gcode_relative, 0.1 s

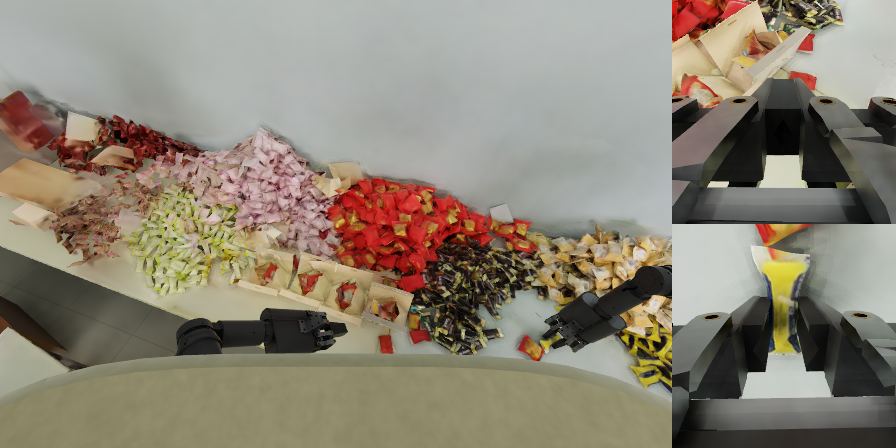R 392 -628 20, -1 0 -100, 90 43 -1, 17. L 371 -14 153, 25 -72 -64, -94 -33 0, 0. Base. Camera 119 -1 865, 64 -1 -77, 0 -100 1

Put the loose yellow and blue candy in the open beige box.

T1 G91 G1 X1.4 Y4.1 Z17.4 A0.0 B0.0 C-0.4 S5.8
